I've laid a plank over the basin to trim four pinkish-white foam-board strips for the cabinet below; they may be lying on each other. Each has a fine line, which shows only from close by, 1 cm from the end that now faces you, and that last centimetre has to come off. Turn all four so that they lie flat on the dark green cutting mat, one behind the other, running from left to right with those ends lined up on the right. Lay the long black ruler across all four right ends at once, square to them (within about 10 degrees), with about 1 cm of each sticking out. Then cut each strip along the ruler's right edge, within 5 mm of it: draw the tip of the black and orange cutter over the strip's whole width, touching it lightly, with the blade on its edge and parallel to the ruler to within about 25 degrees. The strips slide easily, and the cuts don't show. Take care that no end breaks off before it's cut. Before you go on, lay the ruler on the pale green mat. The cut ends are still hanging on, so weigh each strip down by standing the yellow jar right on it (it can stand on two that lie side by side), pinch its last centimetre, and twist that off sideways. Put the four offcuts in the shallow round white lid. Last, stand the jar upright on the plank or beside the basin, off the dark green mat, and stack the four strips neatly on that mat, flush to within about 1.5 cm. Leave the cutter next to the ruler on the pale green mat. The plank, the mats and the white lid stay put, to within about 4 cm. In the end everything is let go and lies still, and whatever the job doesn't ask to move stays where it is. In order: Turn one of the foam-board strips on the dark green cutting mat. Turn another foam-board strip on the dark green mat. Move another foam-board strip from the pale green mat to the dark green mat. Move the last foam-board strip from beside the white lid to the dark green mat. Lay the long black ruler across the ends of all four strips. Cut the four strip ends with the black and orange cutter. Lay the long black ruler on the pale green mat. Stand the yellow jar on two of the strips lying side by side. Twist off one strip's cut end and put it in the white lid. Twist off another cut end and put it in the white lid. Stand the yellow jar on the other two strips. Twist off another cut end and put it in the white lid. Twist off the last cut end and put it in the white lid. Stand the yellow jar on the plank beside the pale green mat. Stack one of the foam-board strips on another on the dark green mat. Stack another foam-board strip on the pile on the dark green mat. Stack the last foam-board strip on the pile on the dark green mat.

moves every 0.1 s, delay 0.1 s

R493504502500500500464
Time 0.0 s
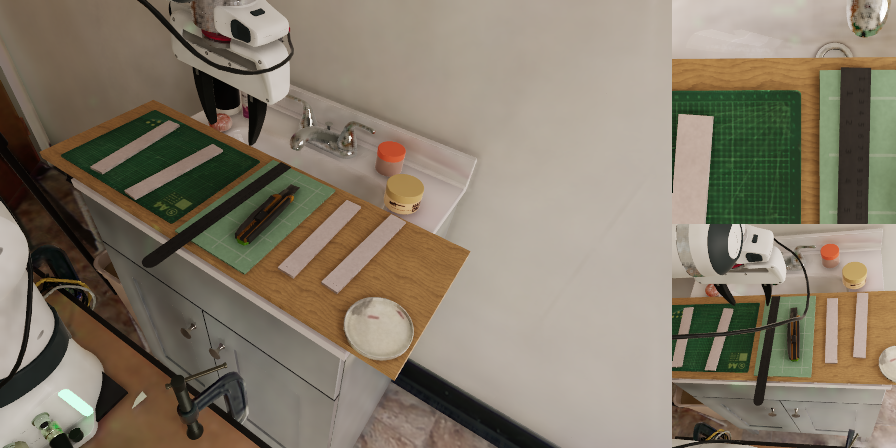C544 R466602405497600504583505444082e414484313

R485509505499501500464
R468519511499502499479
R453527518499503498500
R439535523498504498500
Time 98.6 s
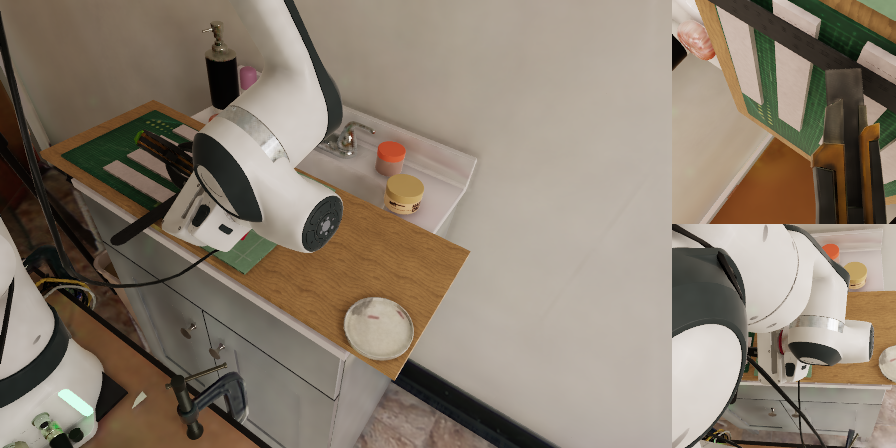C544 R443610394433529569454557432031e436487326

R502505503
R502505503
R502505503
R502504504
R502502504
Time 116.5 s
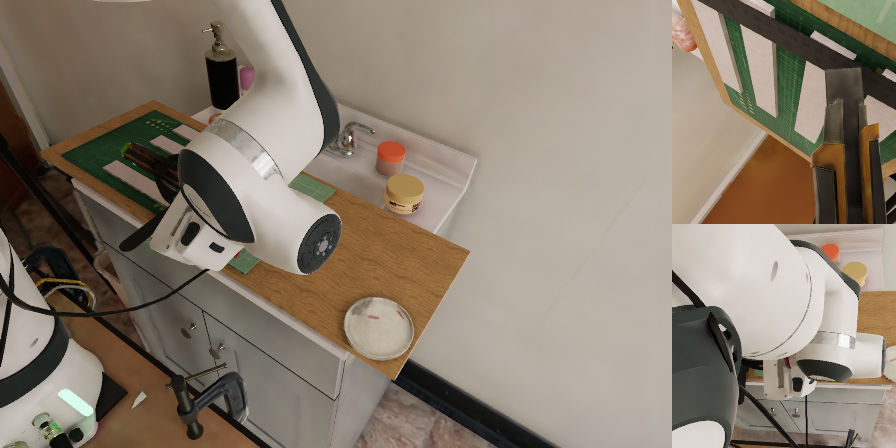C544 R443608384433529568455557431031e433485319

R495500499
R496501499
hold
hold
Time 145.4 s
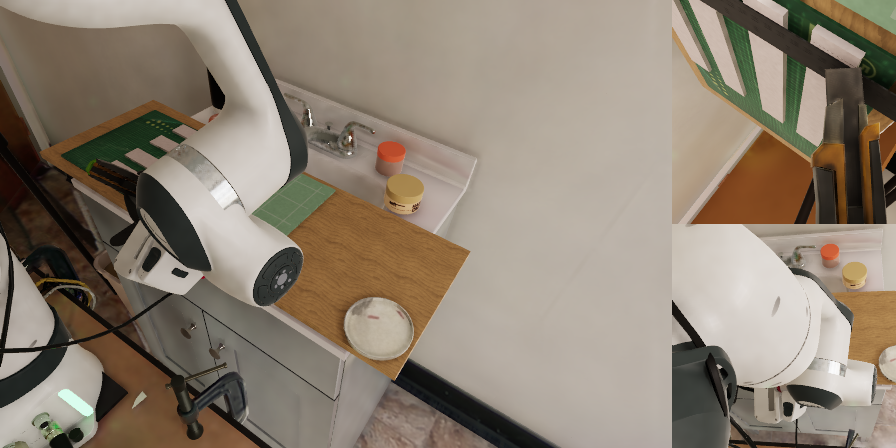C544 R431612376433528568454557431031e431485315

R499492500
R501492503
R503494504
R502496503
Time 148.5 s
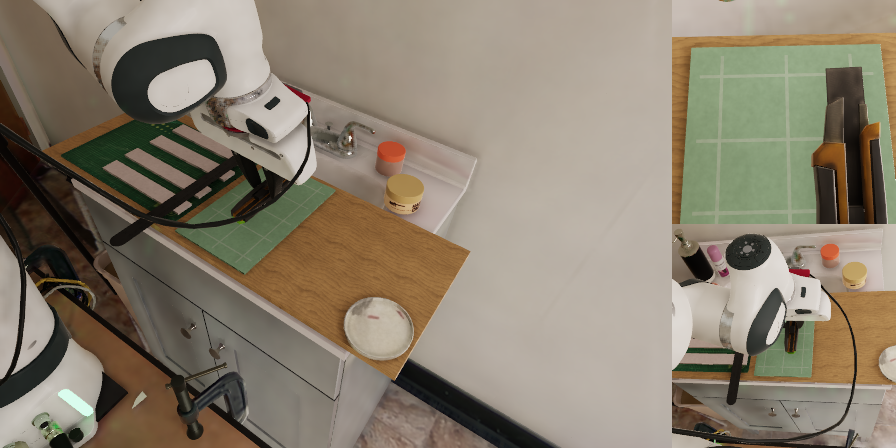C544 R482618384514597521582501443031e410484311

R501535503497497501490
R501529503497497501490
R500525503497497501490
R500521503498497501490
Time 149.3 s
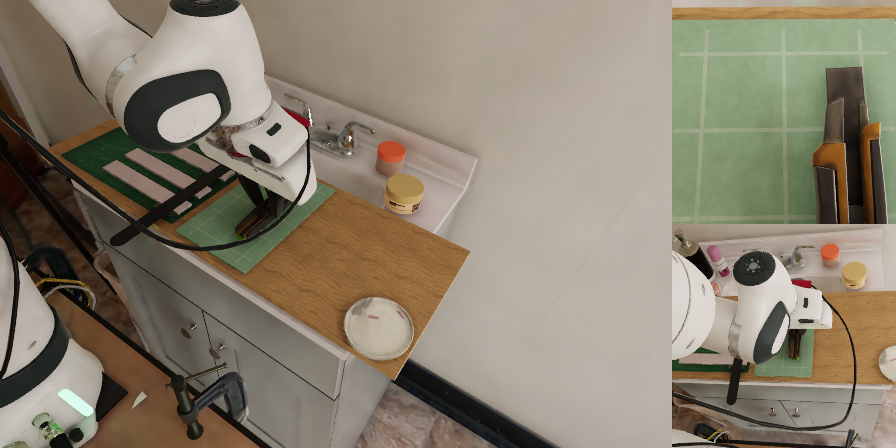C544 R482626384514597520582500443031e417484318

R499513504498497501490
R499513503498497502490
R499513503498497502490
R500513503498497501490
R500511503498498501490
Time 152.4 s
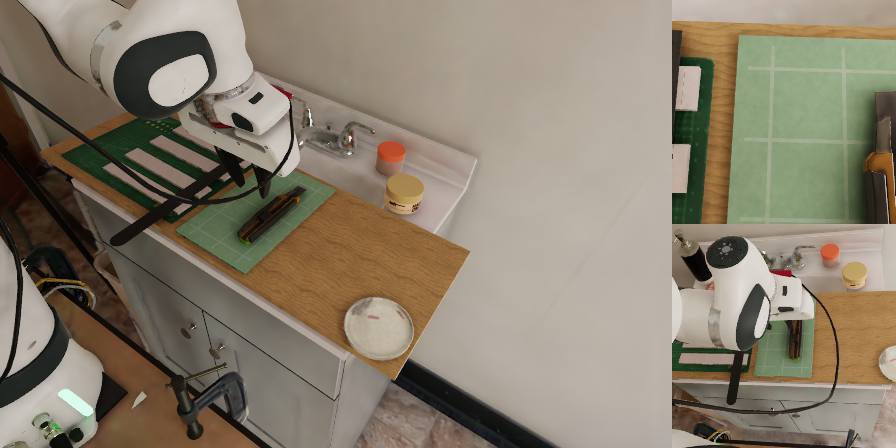C544 R472620392512598517584499446045e410484315

R446501541487500510500
R462500538489501509500
R476504532492502508500
R483508526494502507500
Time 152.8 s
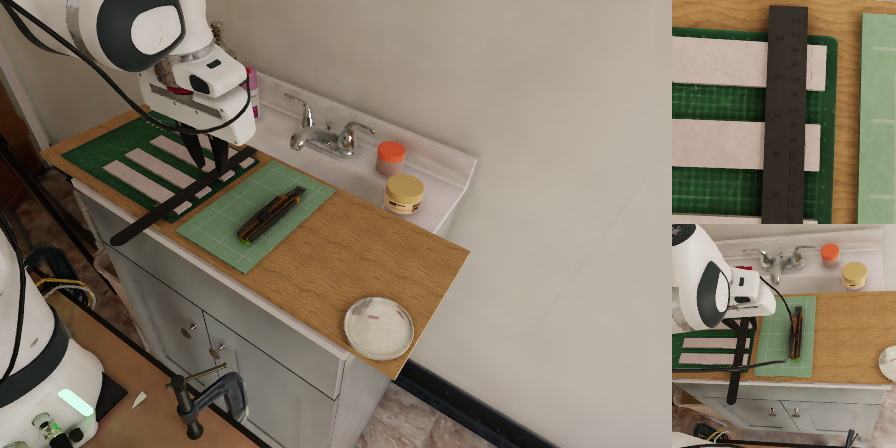C544 R454618402506600504585498448041e408484318

R488509521495502506500
R490509518497502505500
R492507515498502504500
R493505513499502503500
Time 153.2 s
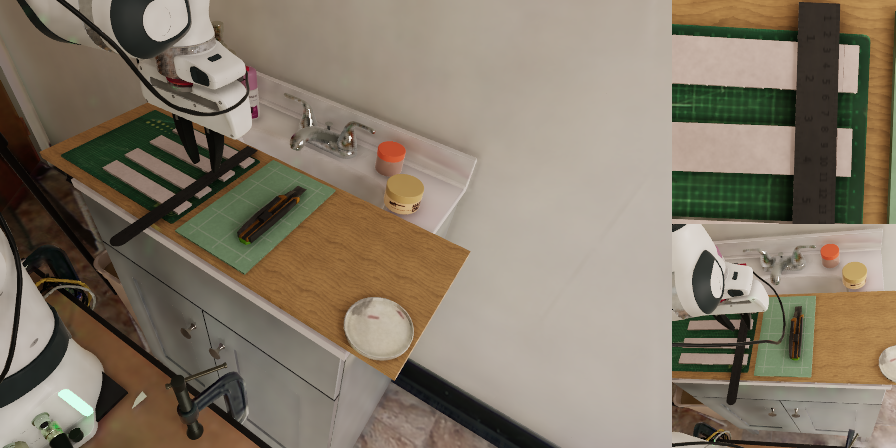C544 R452620405502600501585499448041e411484321

R494504512
R495503511
R495503511
R495503511
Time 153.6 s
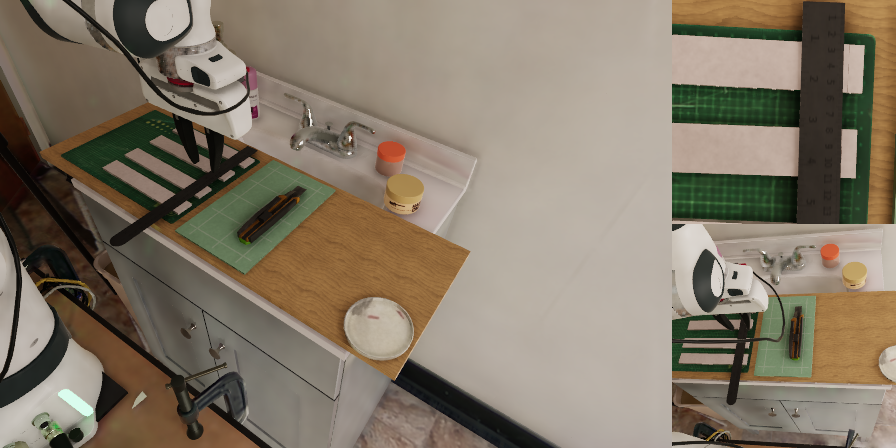C544 R452620405502600500585499448041e412484322

R495504510
R497504507
R499503504
hold
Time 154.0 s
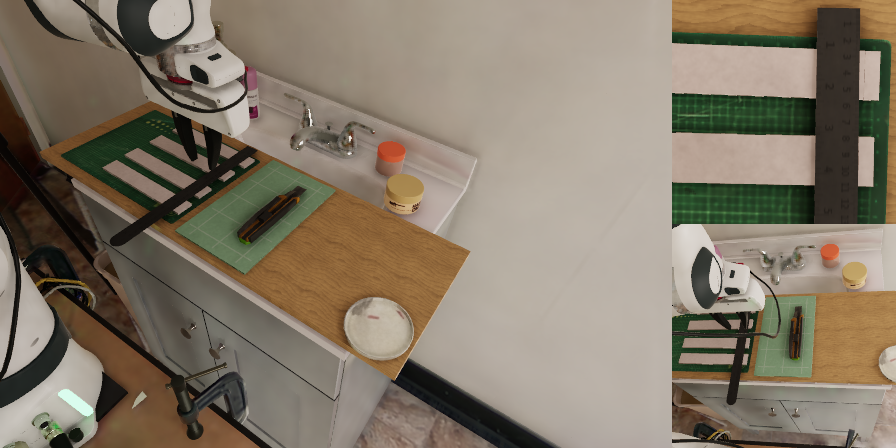C544 R450621408500600500585500447040e414484324

hold
R502498498
R502498498
R502498498
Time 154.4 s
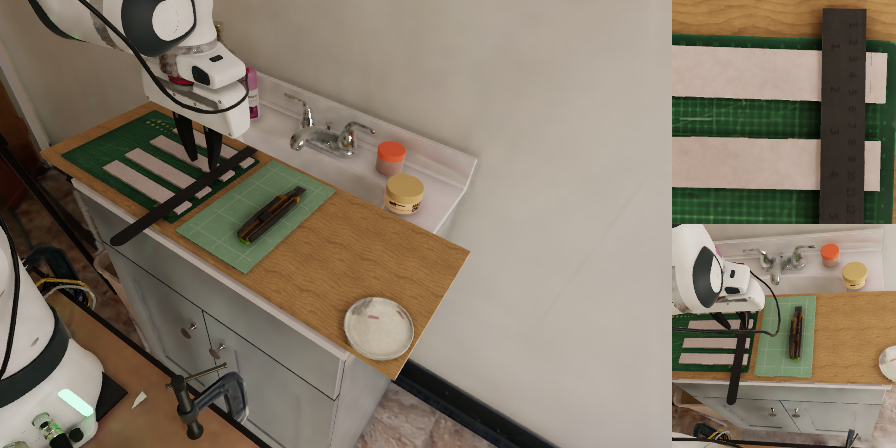C544 R450621408499600500584500446040e415484325

R501498498
R500498498
R500498499
R500498499
R500498499
R500505499
R500512498
R500518499
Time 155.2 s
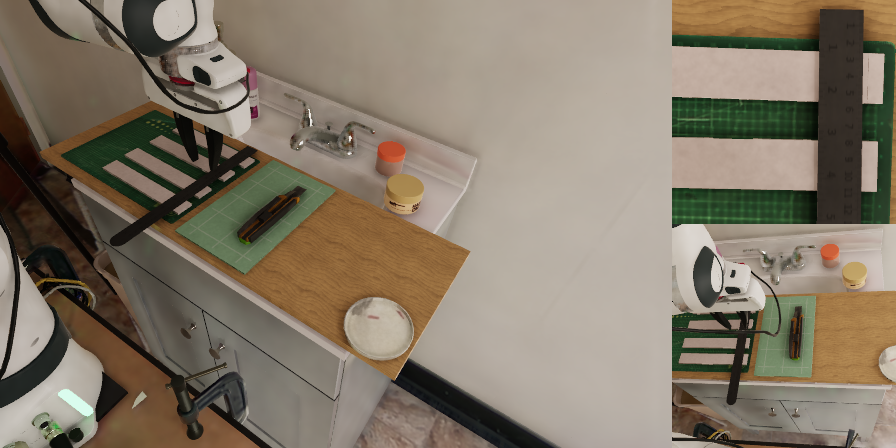C544 R451621408500600499585500447040e415484325

R500524499
R499526501
R499525502
R499522502
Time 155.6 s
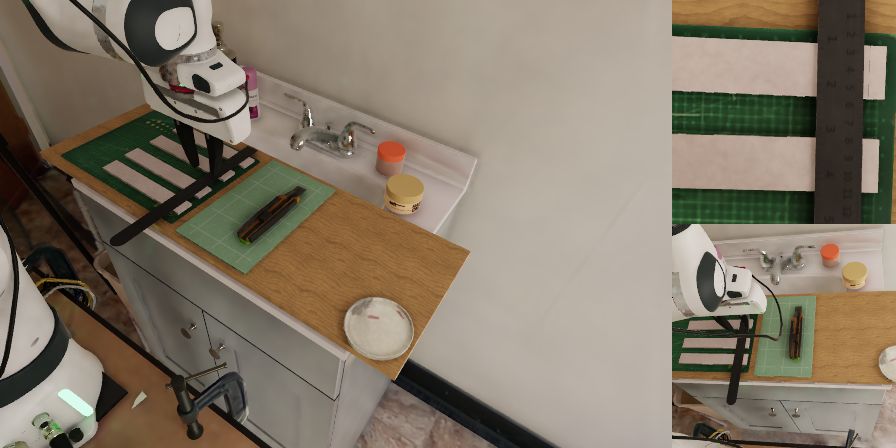C544 R451625407501600499585499447040e417485327

R500519502
R501516502
R502514502
R502512502
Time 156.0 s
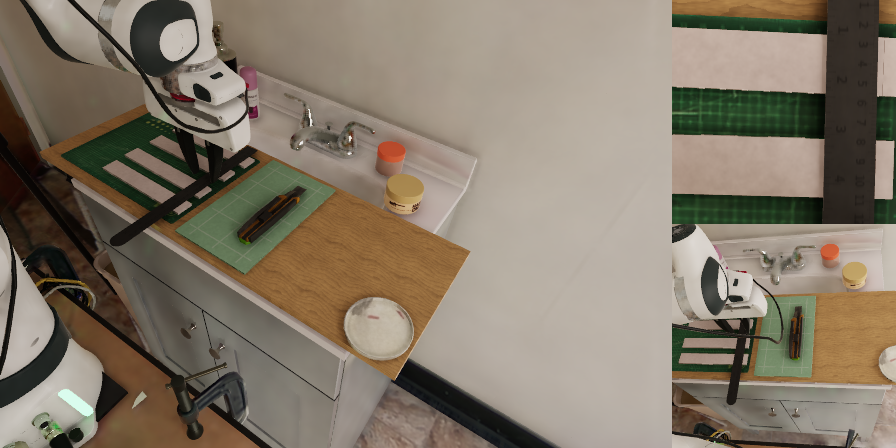C544 R450628407500600499585499447040e419485329

R502511502
R502510502
R502509502
R502509501
R502509501
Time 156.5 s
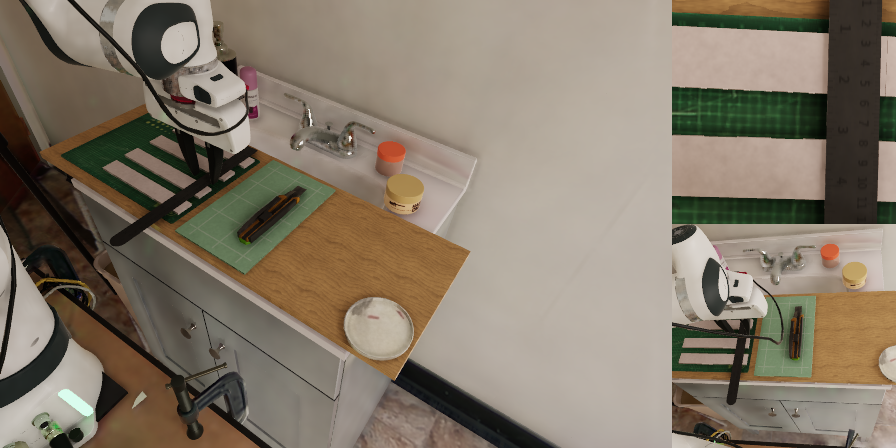C544 R450629407501600499585499447040e420485330

R502508501
R501506500
R500504500
hold
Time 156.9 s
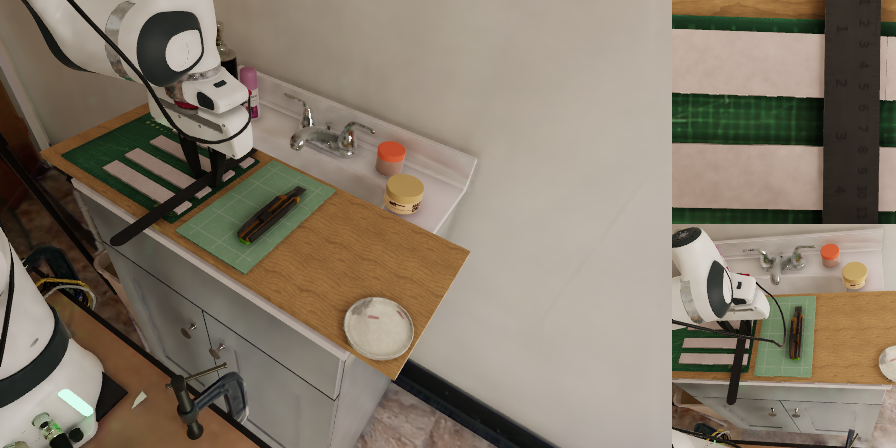C544 R451631407500600500584500446040e421486332

R499498501
R499497501
R499497501
R500497501
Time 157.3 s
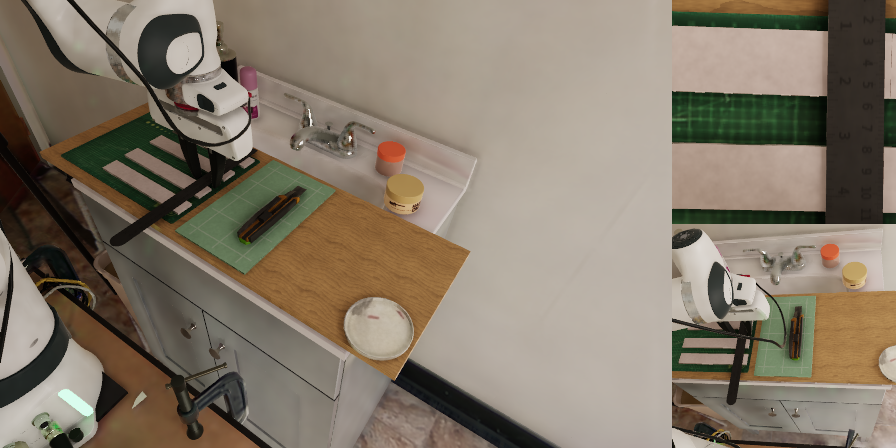C544 R451631407500600500585500447040e422486332

R501497500
R501497500
R501497500
R501497500
R501497500
R501497500
R500498499
R500498499
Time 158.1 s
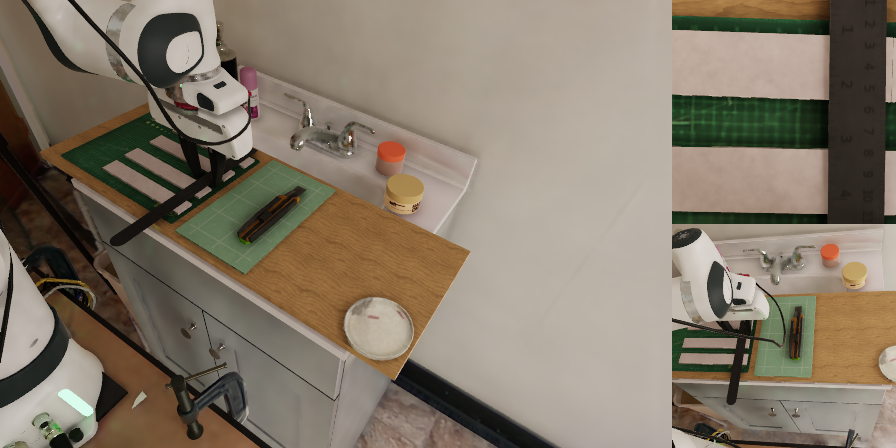C544 R451631408500600500584500446040e422486332

R500499498
R500499498
R499500498
R499500498
R499500497
R499500497499500500475
R499500498499500500475
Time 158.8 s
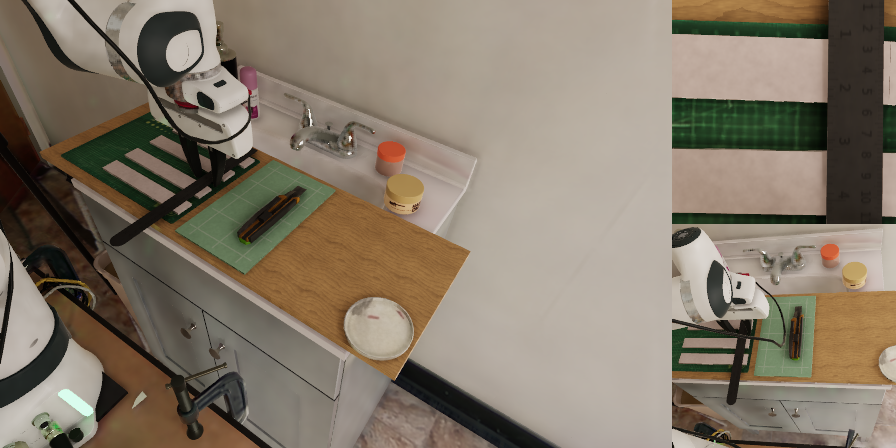C544 R451631408500600500584500446027e421486332

R499500498500500500488
R500500499500500500490
R500500499500500500490
R500500499500500500490
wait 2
R500492499
R500484500
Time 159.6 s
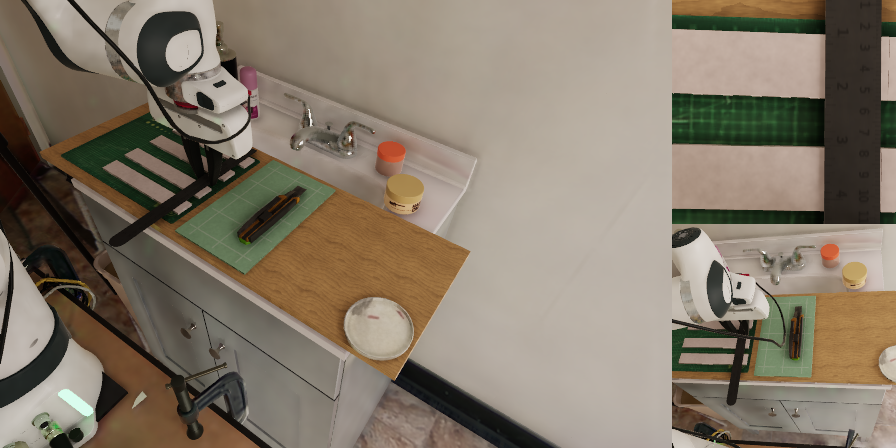C544 R451631407500600500584500446026e421485331

R515480491
R529478484
R542484476
R550491470502501502490
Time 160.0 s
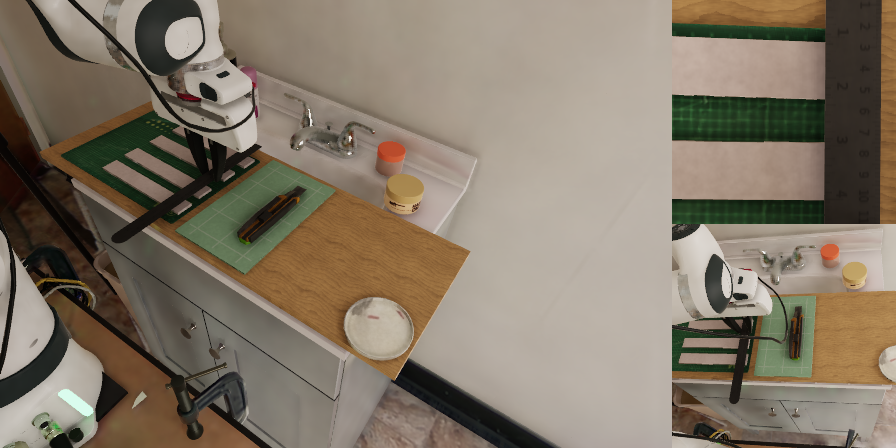C544 R457625404502600498584497446026e418485327

R545499472502501503490
R537504476502501503490
R524510486502500503490
R514515494
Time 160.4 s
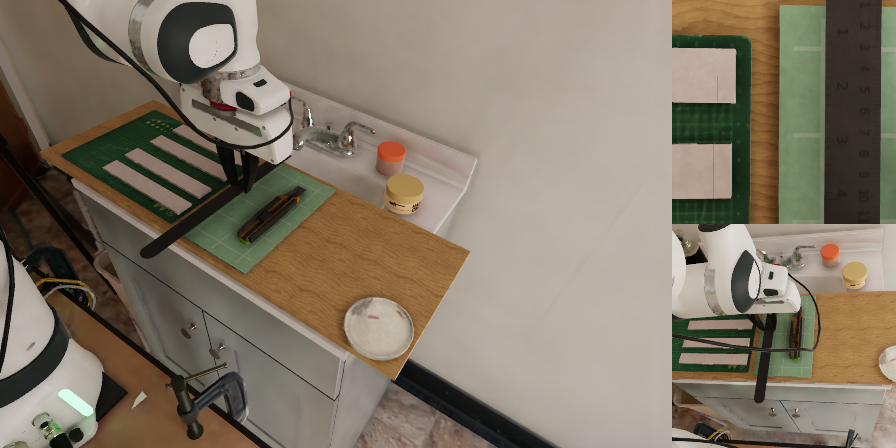C544 R470624395502600498583498444026e418484325

R507518500
R504520504502498502490
R504521506502498502490
R505520507502498502490
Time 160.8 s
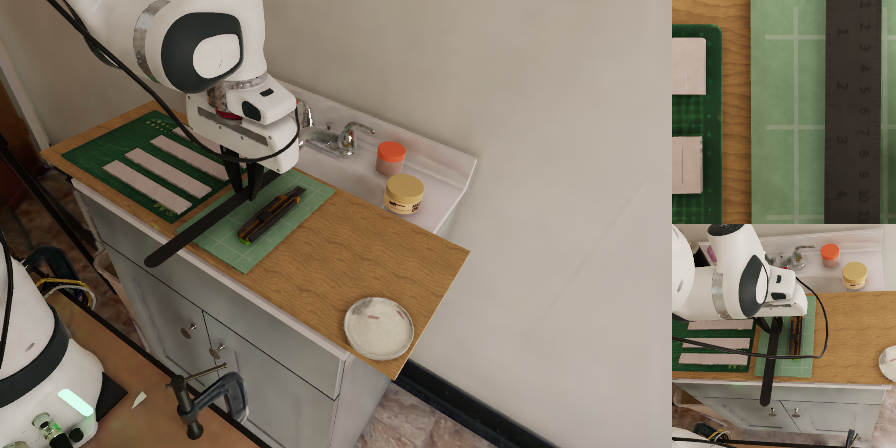C544 R471626393501600499583498444026e419484325

R505519507
R506518506
R506515506
R507513505
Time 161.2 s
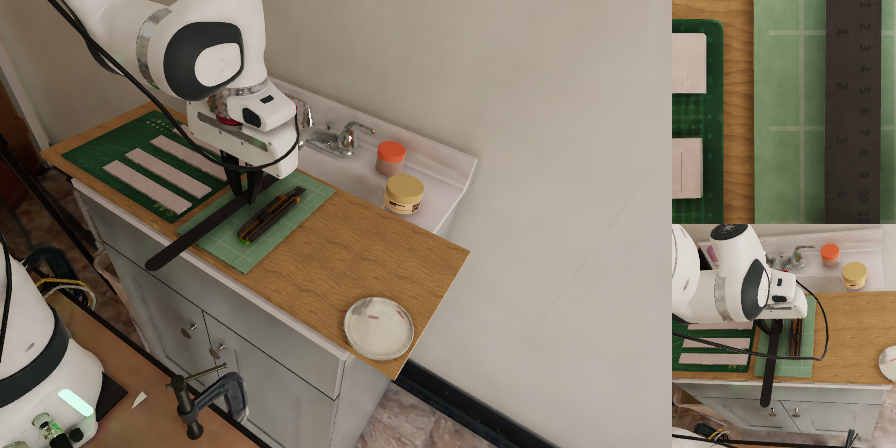C544 R471628393501600499583499444026e421485326

R507512505
R507511505
R507511505
R506511504
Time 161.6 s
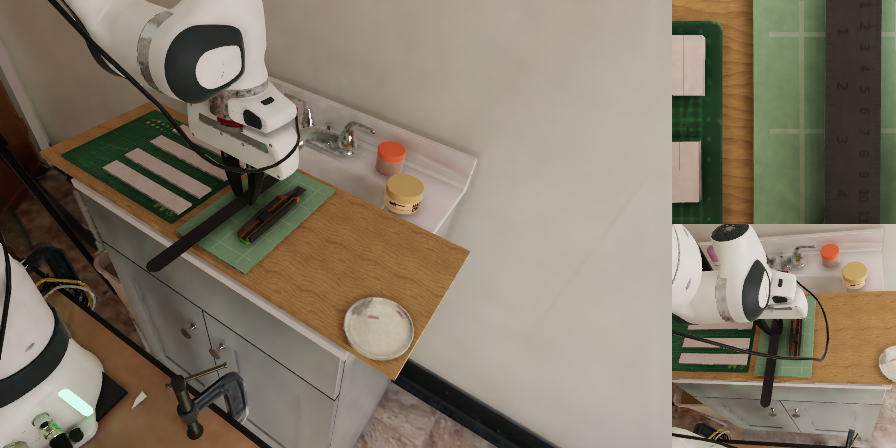C544 R471629394501600500583499444026e422485327

R504509503
R503505504
R502501504
R502501504
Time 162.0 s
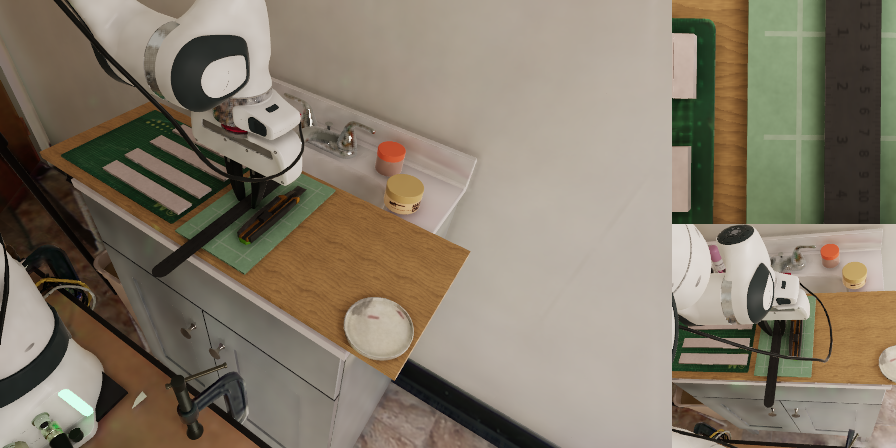C544 R472631394500600500583500445026e424485329

R501501503
R501501503
R501501503
R501501503
R501501503
R501501503
R501501503
R501501503
R501501503
R501501503500500500514
R501501503500500500513
R501501503500500500509
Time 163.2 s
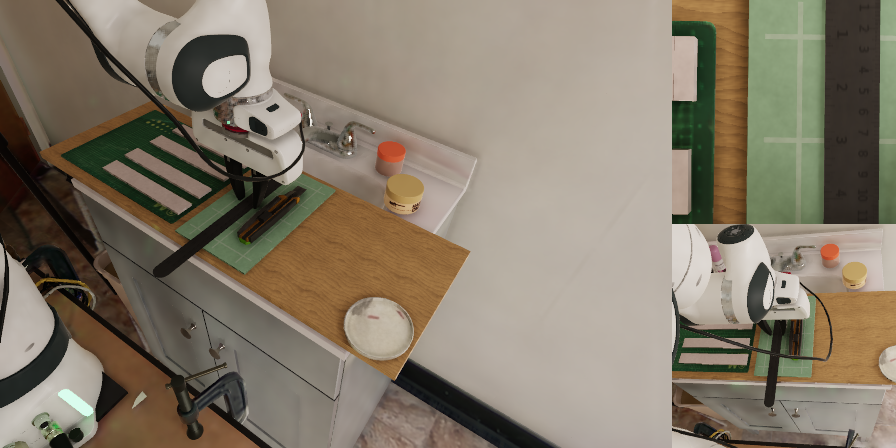C544 R472631395500600500584500445037e425485329

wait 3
R500492501
R500483501
R508468501500495500500
R515454499499489500500
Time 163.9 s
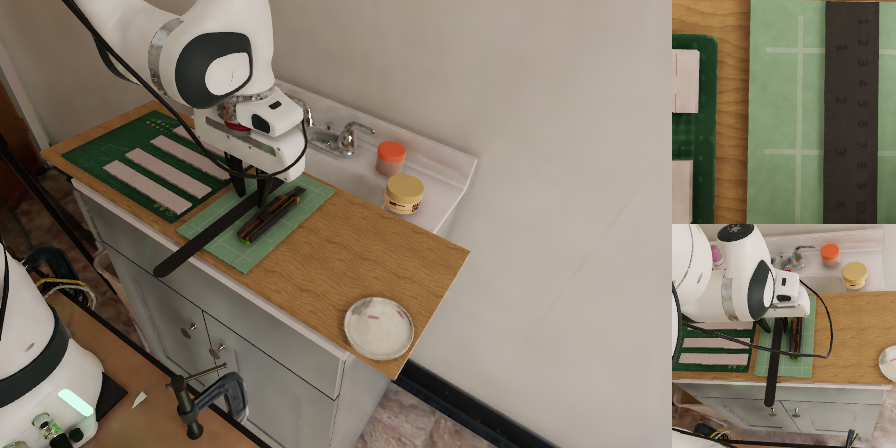C544 R474630396500600501585500447038e425485329

R533458499499478500540
R546465499500469500540
R555477499500463500529
R559487499498461500509
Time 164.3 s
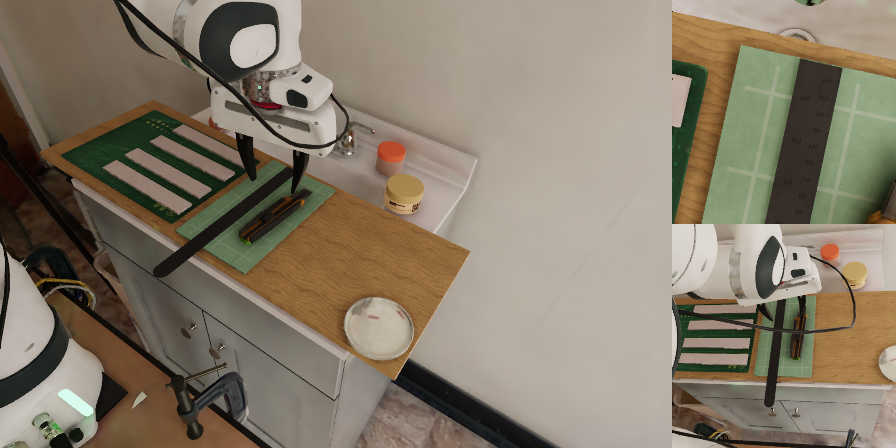C544 R488620397501600502596500473080e427485328

R561495503498460501500
R561500507497459502500
R562500510497459502500
R562499511498458502500
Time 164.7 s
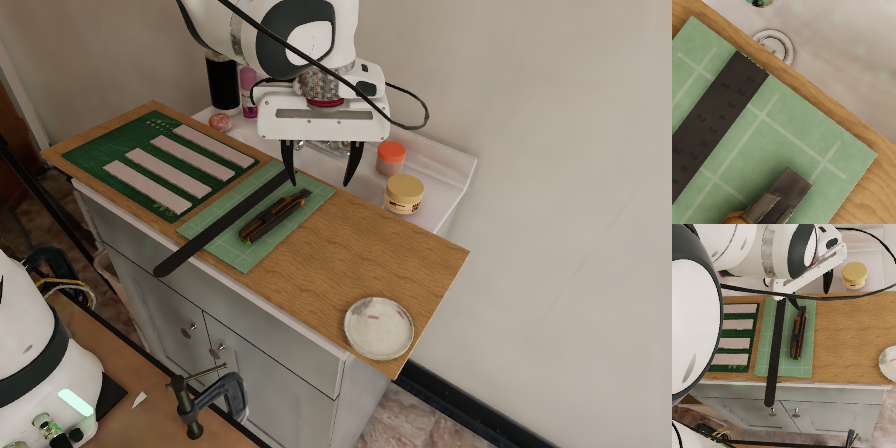C544 R508620397501600501599498516082e436488332

R562497512498458501500
R561495512498458501500
R560494512498459501500
R558493513498460502500
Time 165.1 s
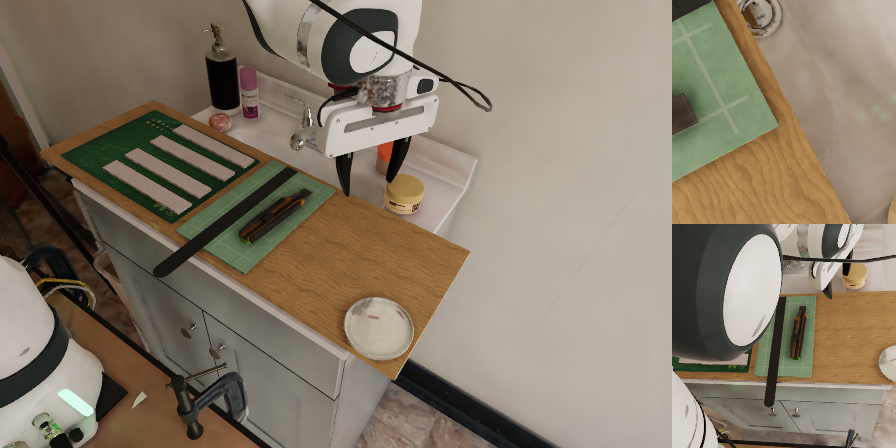C544 R529621399502600501582498557082e448493337

R547493512499467502500
R536492513499474502500
R521492513499482502500
R510490513499487502500
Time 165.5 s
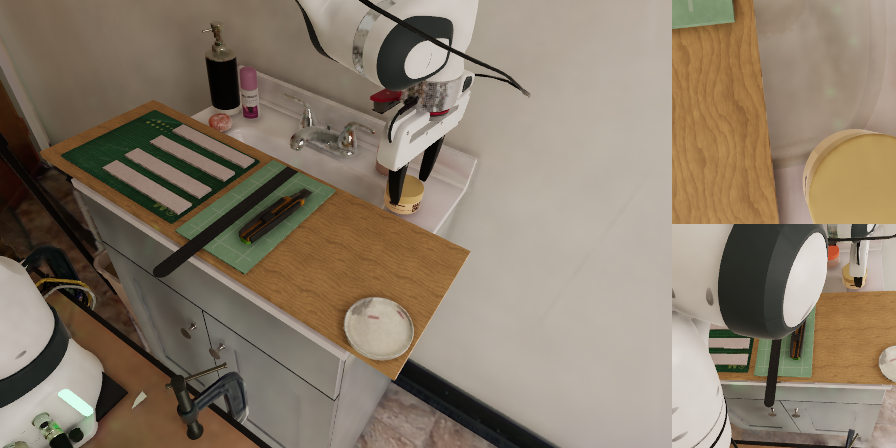C544 R545622399501600500562499579082e457499340

R501488513500491502500
R497487512500494502500
R494486510500496502500
R492486509
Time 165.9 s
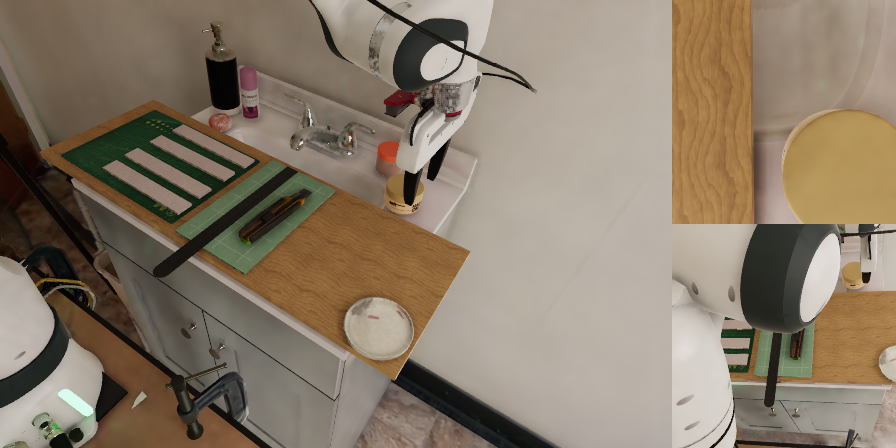C544 R548623401501600500556499583082e459501341

R490487509
R490487508
R489488508
R491488507
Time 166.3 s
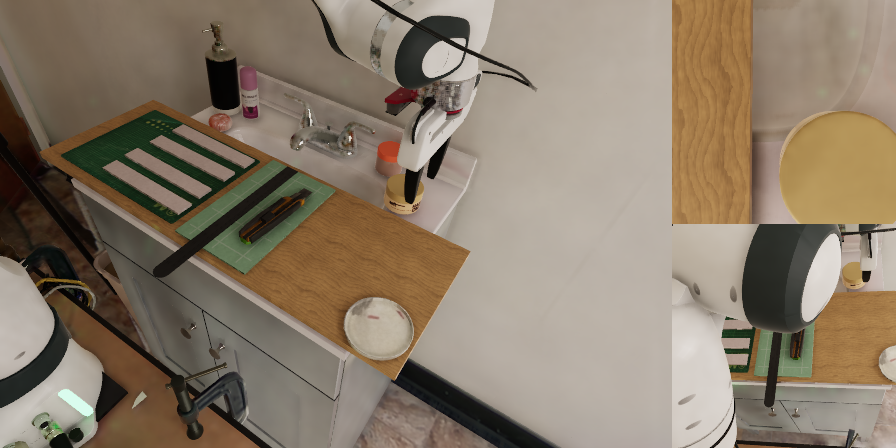C544 R547622402500600500555500584082e459501341

R493490504
R495492500
R496494497
R497496497
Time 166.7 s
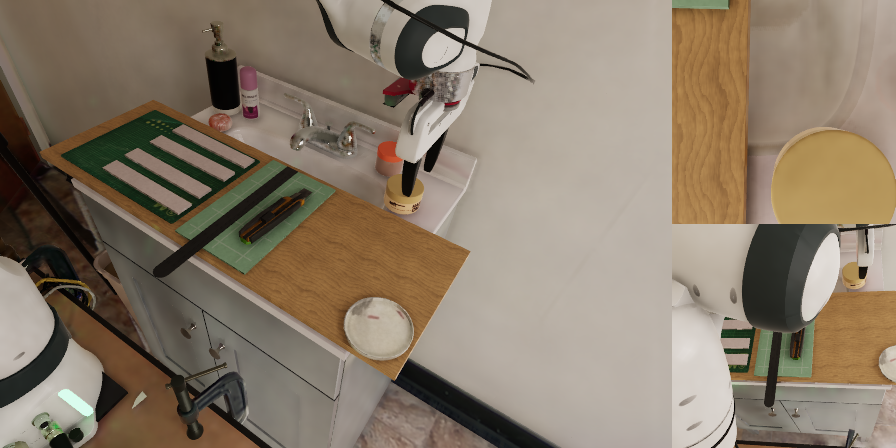C544 R546620403500600500554501584082e459501341

R497499497
R496501498
R496502499
R497502499
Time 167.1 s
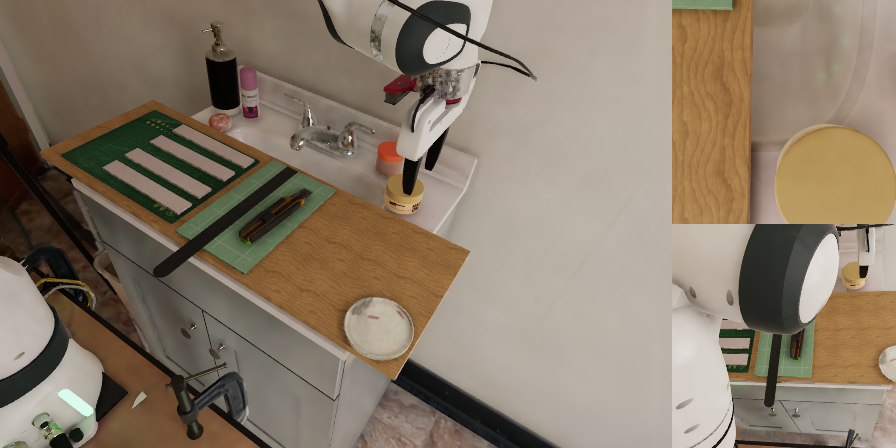C544 R546619403499600499554501584082e459500340

R498501500
hold
hold
R501500502
